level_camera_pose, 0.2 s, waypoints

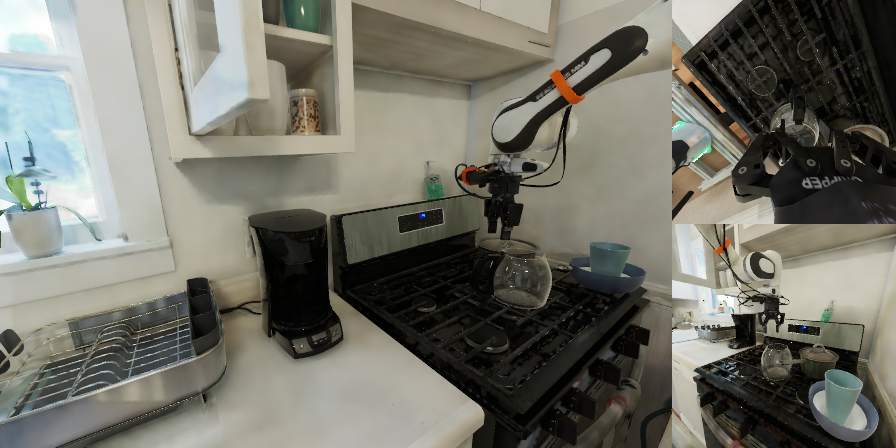R 448 217 734, -1 100 1, 4 -1 100, 62. Camera 453, -1 22 97, 100 4 0
R612554433499600501504499600062

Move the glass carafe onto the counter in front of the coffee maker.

R611558434500600500505500600062
